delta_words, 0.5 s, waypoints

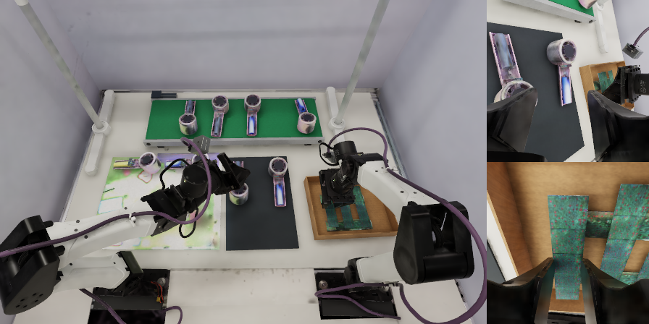R 282 809 343, -4 98 18, 100 4 4, 27. L -8 685 379, 53 33 78, 70 -68 -19, 56. Camera 851, 1 86 52, 100 -2 0

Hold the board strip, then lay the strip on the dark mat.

R left 53 up 47 away 14 tipaway 3 cw 5 tipleft 26 close 27 L right 25 near 17 tipnear 7 ccw 2 tipright 27 open 1
